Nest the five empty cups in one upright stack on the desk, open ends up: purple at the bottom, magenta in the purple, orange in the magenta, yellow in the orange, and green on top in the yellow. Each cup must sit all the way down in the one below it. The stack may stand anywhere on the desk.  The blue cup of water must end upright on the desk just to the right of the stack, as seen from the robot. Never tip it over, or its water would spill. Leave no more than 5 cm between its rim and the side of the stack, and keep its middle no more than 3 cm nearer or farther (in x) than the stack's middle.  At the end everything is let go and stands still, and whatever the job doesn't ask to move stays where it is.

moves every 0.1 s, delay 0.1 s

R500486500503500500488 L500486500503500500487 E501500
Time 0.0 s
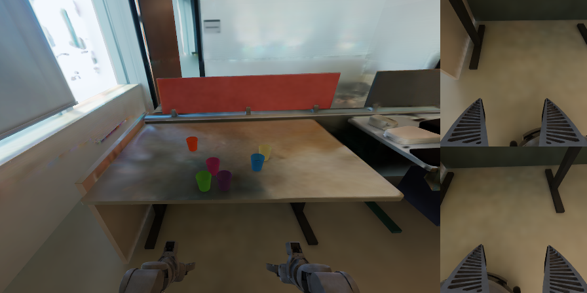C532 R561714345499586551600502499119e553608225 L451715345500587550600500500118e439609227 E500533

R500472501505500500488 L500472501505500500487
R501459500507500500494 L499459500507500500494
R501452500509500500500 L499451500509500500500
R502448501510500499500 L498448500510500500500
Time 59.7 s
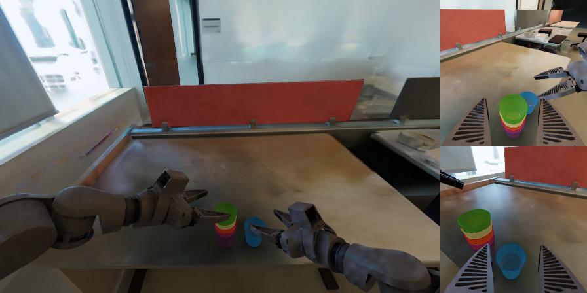C531 R534627344457552574586500551095e595593204 L496608343567554551561500420104e386568236 E500533

R500498492
R499500498
hold
hold
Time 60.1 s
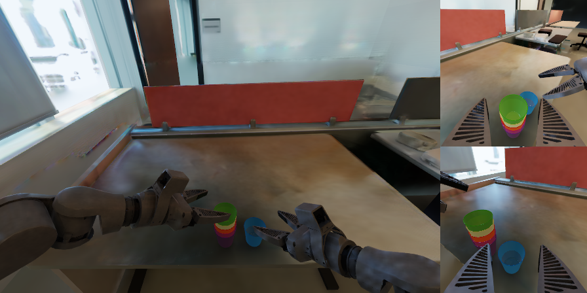C531 R535625341457553573586500551095e595591201 L496608343567554551561500420104e386568236 E500533

hold
hold
hold
hold
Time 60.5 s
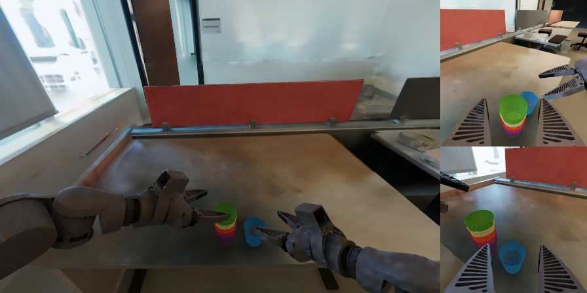C531 R535625341457553573586500551095e595591201 L496608343567554551561500420104e386568236 E500533

hold
hold
hold
hold
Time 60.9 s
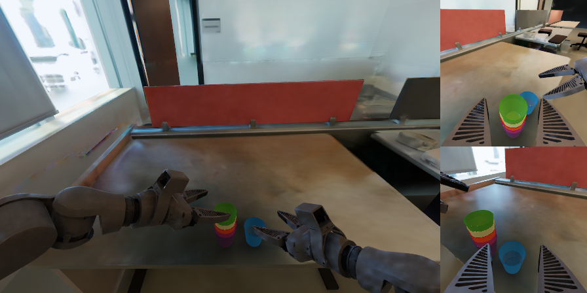C531 R535625341457553573586500551095e595591201 L496608343567554551561500420104e386568236 E500533

hold
hold
hold
hold
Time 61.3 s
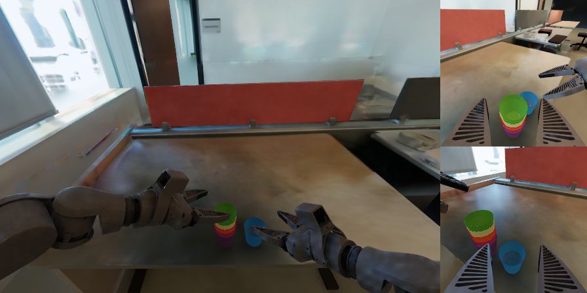C531 R535625341457553573586500551095e595591201 L496608343567554551561500420104e386568236 E500533

done
